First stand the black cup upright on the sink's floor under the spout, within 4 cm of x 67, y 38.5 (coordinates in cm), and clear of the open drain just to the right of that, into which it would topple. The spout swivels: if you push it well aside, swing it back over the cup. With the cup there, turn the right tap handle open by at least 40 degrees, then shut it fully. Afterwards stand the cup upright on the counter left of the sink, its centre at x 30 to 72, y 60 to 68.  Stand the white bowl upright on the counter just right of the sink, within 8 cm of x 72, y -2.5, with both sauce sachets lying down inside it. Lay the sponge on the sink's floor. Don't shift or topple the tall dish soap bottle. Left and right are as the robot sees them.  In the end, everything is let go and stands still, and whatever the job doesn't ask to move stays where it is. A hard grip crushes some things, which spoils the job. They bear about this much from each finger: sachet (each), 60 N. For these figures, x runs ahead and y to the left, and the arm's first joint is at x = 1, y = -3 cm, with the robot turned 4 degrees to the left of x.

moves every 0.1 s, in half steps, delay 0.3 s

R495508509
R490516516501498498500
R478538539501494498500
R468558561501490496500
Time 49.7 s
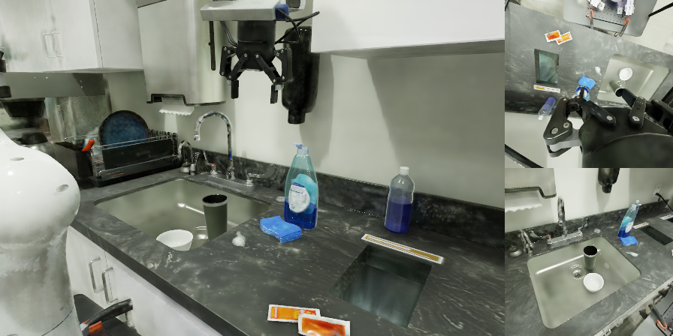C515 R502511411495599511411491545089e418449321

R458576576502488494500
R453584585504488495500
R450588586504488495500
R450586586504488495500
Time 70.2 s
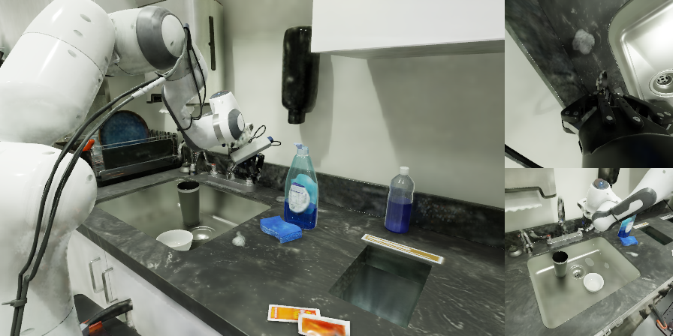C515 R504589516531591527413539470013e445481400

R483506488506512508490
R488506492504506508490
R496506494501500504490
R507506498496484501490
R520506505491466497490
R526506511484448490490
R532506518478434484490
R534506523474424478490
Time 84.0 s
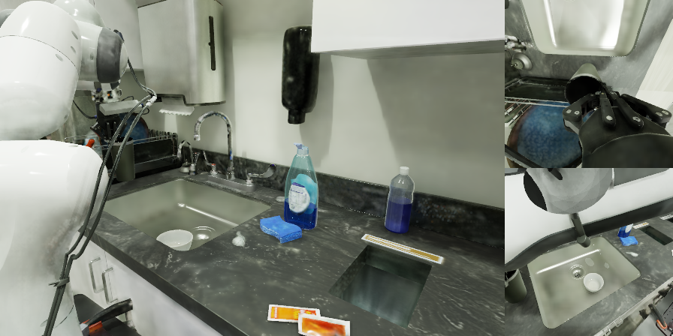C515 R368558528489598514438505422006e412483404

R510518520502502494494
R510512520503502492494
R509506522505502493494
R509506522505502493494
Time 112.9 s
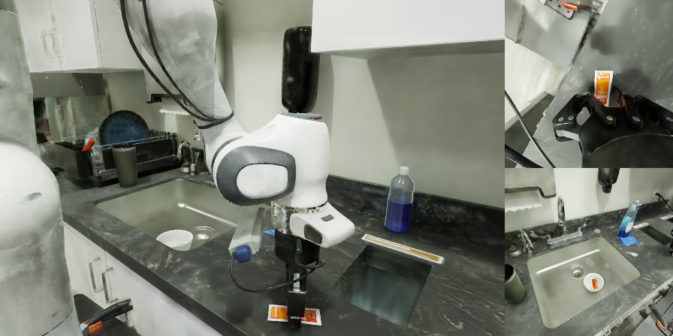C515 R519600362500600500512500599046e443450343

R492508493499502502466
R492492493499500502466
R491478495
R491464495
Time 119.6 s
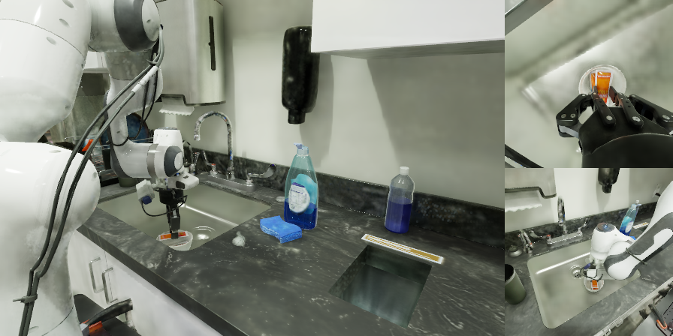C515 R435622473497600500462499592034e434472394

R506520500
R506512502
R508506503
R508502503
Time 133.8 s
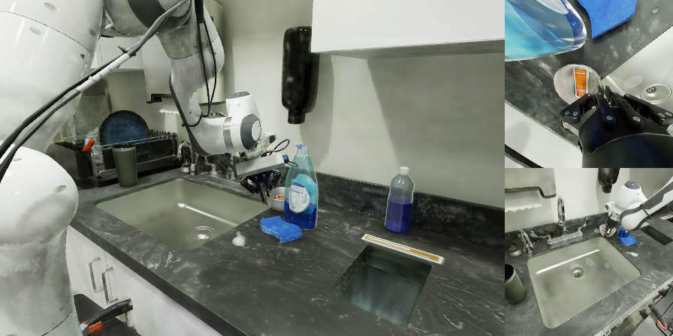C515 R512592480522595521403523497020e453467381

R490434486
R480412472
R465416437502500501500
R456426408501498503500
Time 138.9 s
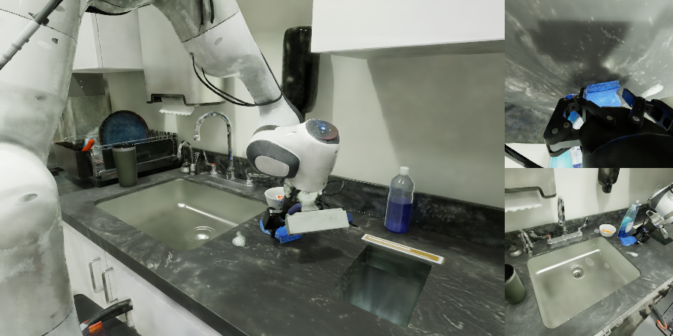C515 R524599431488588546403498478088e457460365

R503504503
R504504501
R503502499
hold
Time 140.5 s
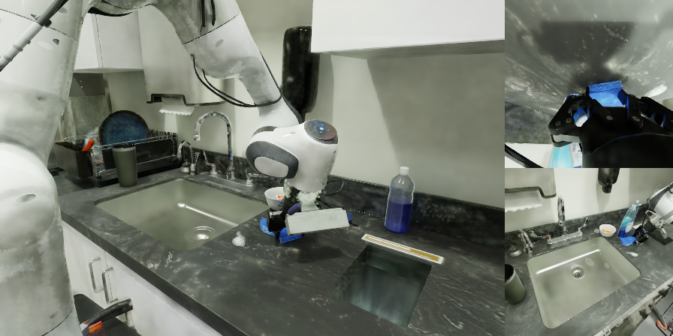C515 R525599432490588546402500478062e457460365

R493488491499500502460
R483470481
R476452472
R473446467
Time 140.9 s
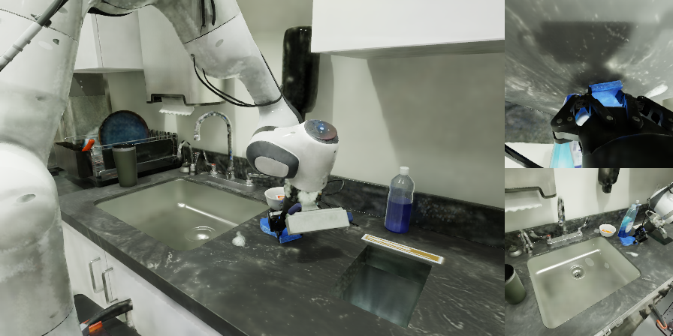C515 R525599432490588546402500478058e457460365

R468444465
R469456468
R471470473
R474482478
R478488479
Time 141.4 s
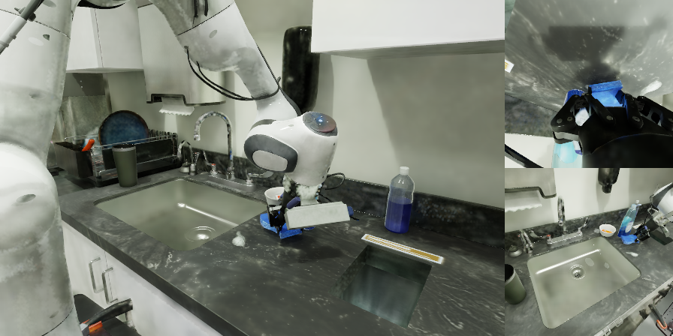C515 R525594431491588547402501479058e455458362

R479490482
R481490483
R484488486
R489488490
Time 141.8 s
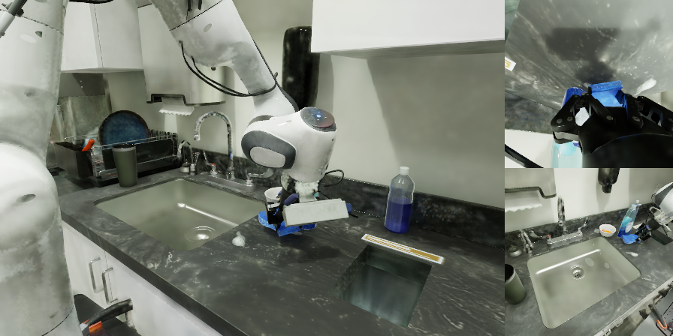C515 R524593430491588547402501479058e453457361

R493492495
R496498499
hold
R501504503
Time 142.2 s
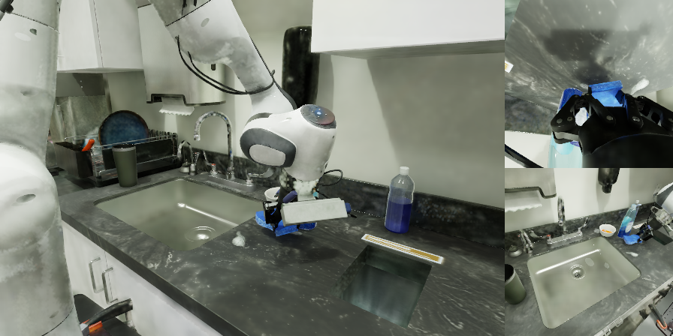C515 R522591428489588546402499478058e451456359

R503504503
R503504503
R503504503
R506504502
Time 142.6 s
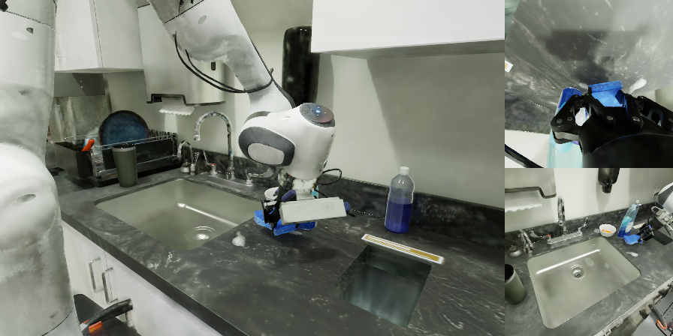C515 R521591427489588546402499478058e451455359

R506504502
R506504502
R506504502
R503504503
R503504503
R505502504
R505502504
R505500504
R505500504
R504500501
hold
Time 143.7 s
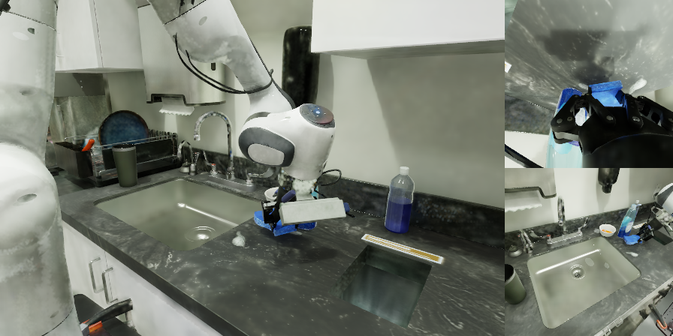C515 R521591427489588546402499478058e451455359

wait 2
R488498504501498498490
R474498508501496498490
R436494518501490496490
R402492525501484496490
R370490532502480494490
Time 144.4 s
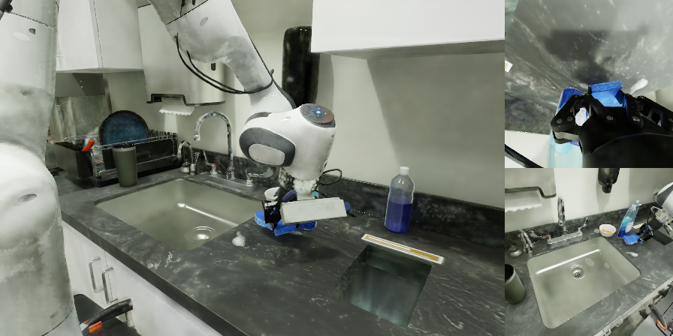C515 R521591428489588546403499478058e451455359

R352484534502478494490
R347480537505476493490
R347480537505474491490
R349486542503474492490
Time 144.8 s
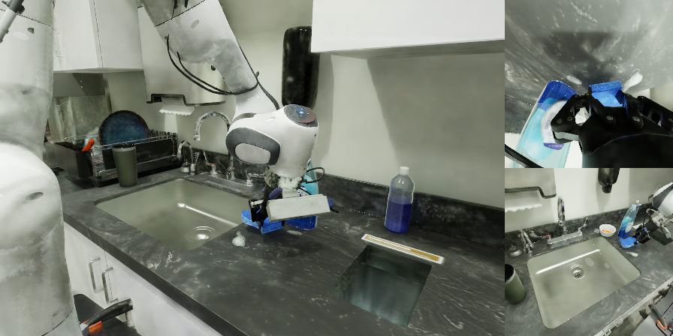C515 R510592434486589544404499471058e448455360

R349490548503474492490
R350500563499474496490
R350506576497474497490
R355518591495474496490
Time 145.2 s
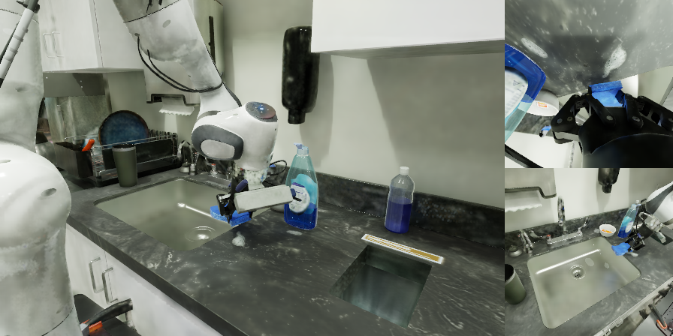C515 R488592443482589542409501459058e440452360

R363532600492474497490
R380560606491474497490
R393586609490472499490
R420622593494468504490
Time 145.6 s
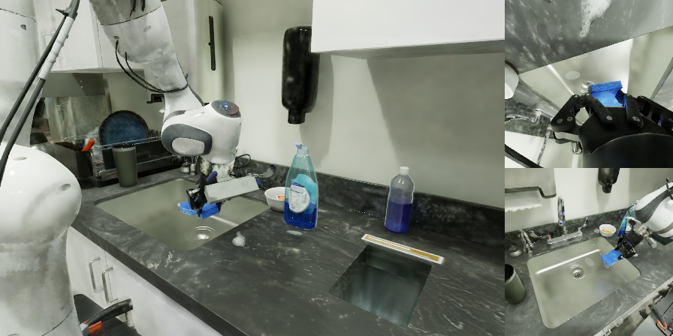C515 R465592456478590538416502446058e436453364

R440648579497462509490
R472660556500462513490
R492662540504460514490
R498638529504470512490
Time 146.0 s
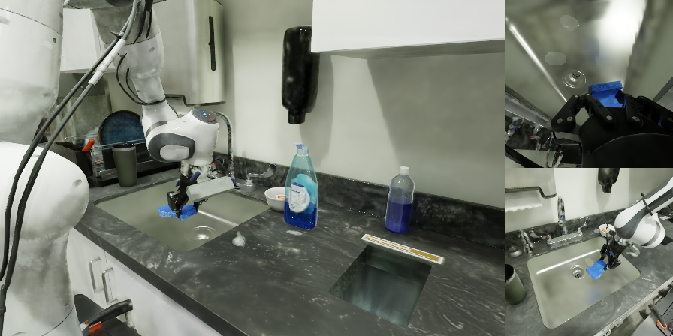C515 R447602470473591531425500434058e438460377

R497612527505480510490
R491578526506488508490
R485554524507492505490
R488536521506494502490
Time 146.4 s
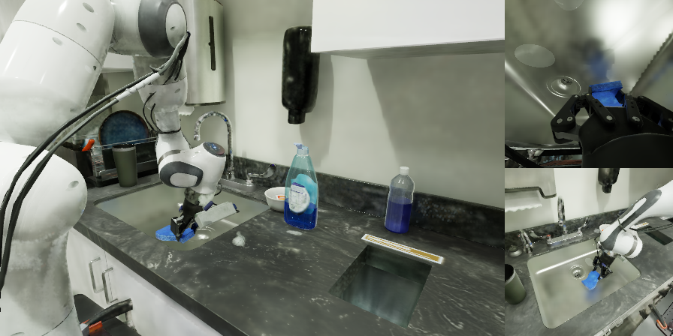C515 R445625474464590525436496423058e447474393

R493526514506496502490
R497514509506496502490
R498506506504496501490
R499502504
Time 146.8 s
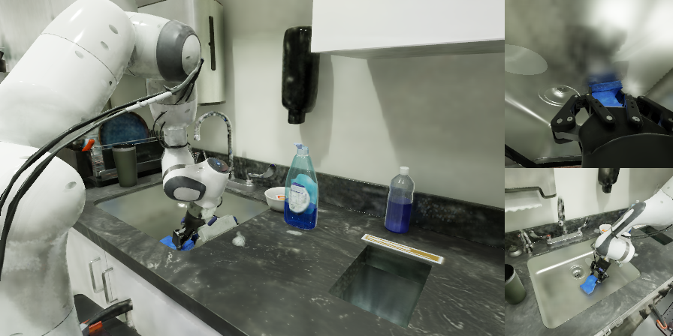C515 R443635476462589524438495422058e451483398

hold
hold
hold
R498500499504498501527
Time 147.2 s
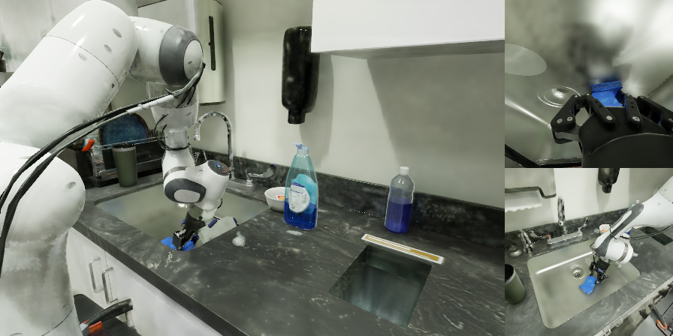C515 R443636477461589524438495421058e452484399

R498500499504498501527
R498500499502500501527
R501498498502500501520
R506484496500502500511
R511472493
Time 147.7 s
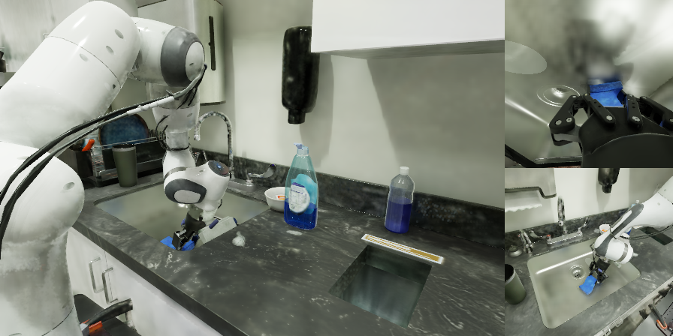C515 R443636477461589525440496420068e453485399

R526436482
R540400472
R547370457
R550354442
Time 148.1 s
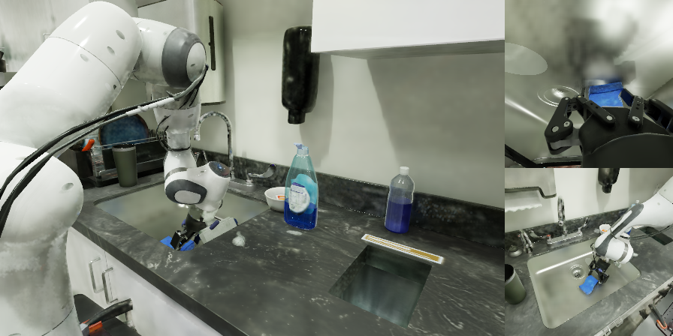C515 R444636477461588526439496420084e453484398

R539374439493498502500
R524400438491498501500
R506438447491500501500
R495466454491500501500
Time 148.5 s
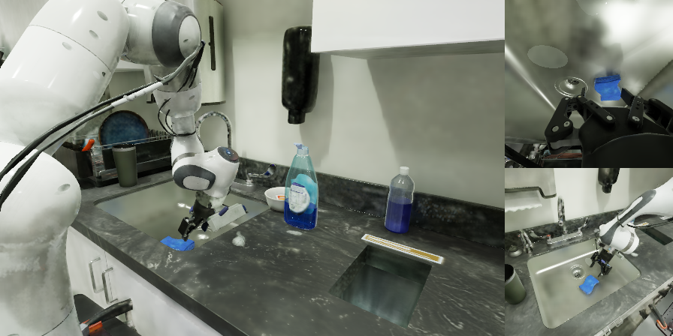C515 R452622477461588529439499421084e452476392

R491484461491500501500
R491490467491500501500
R493488472491500501500
R494486475491500501500
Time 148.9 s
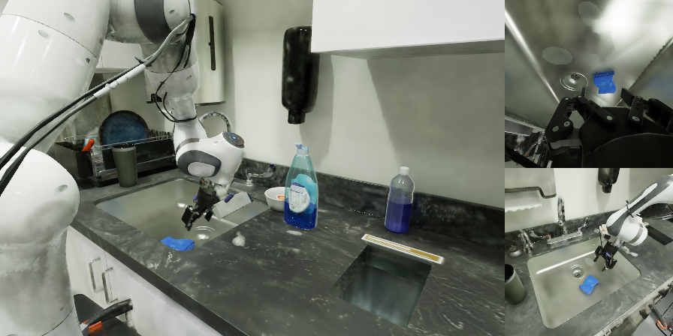C515 R455613474461588529439500420084e450469385

R495486479493500502500
R497488484
R497492490
R497498497
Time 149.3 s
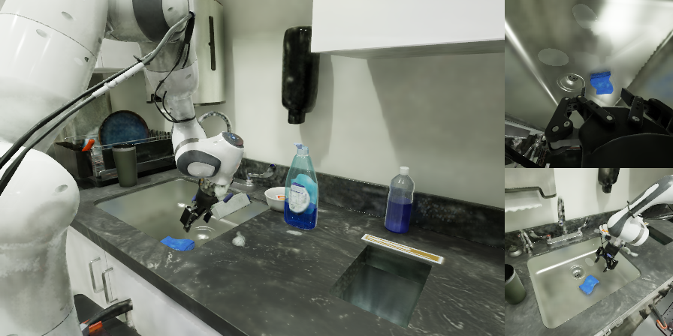C515 R454613472461588527440497420084e449468385

R497502501
R499504504
R501504503
R503504503
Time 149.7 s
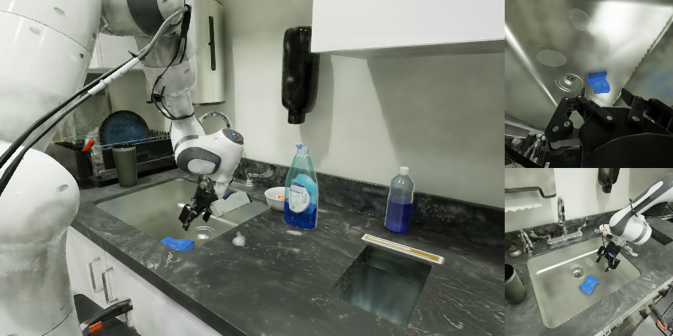C515 R454611470460588525439496421084e448466383

R503504503
R503504503
R501504504
R501504504
R501504504
R501504504
R501504504
R501502504
R501502504
R502502505
R502500505
R502500505
hold
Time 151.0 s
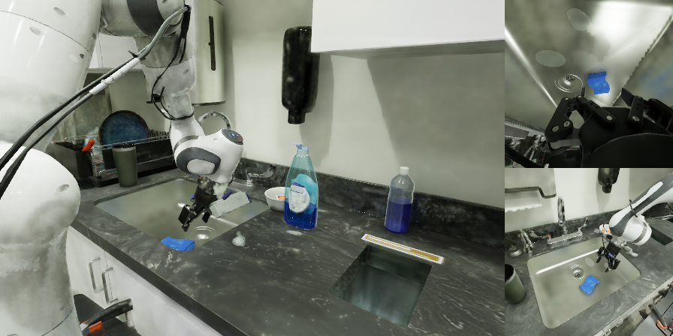C515 R453612470460588525439495421084e448467383

hold
hold
hold
hold
hold
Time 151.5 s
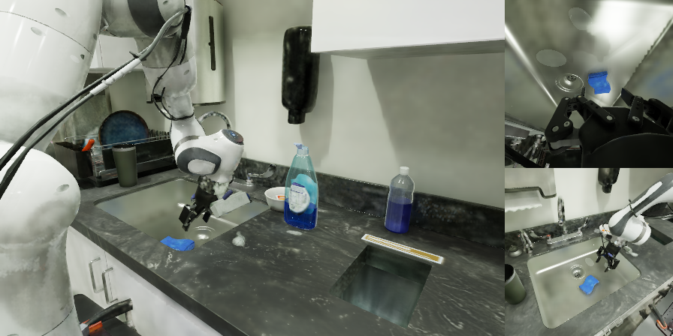C515 R454612470460588525439496421084e448467384

hold
hold
hold
hold
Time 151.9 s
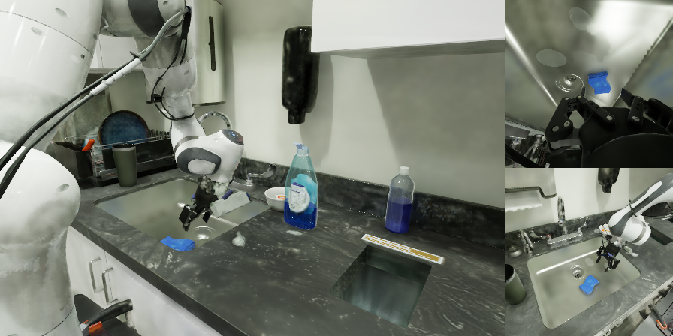C515 R454612470460588525439496421084e448467384

hold
hold
hold
hold
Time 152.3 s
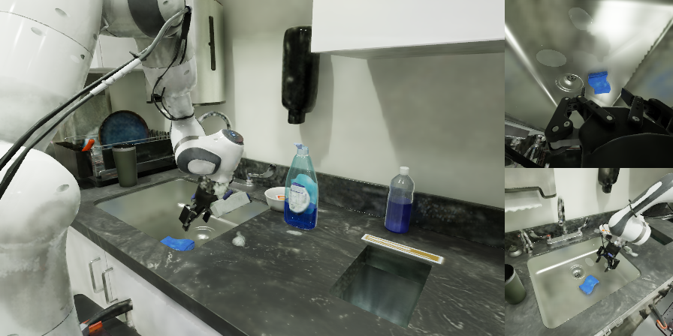C515 R454612470460588525440496420084e448467384

hold
hold
hold
hold
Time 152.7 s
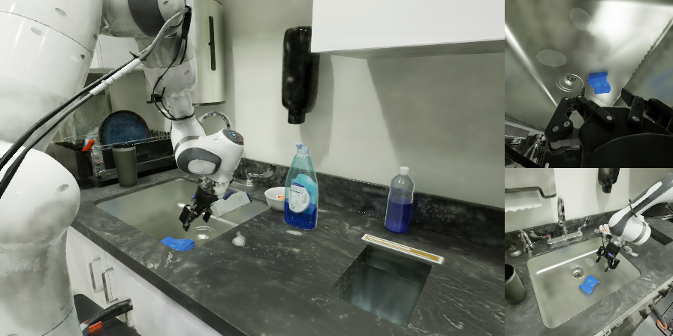C515 R454612470460588525440496420084e448467384

done
